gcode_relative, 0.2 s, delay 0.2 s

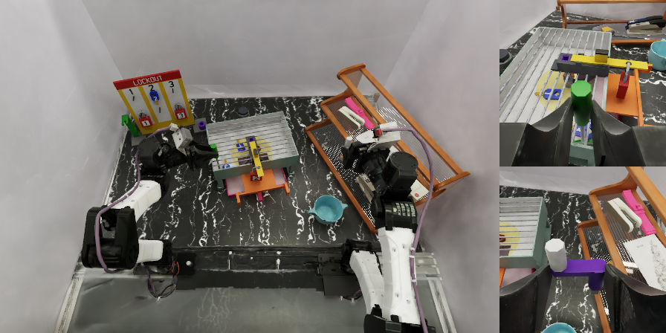R 269 -286 303, 97 18 -16, 18 -98 -1, 57. L 312 139 223, 39 -92 1, -92 -39 0, 18. Camera -192 2 962, 51 2 -86, 1 -100 -2

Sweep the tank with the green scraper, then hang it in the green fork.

T1 G91 G1 X0.0 Y0.0 Z0.0 A0.0 B0.0 C0.0 S16.1
T2 G91 G1 X3.9 Y-13.3 Z0.0 A-0.2 B0.0 C0.2 S0.0
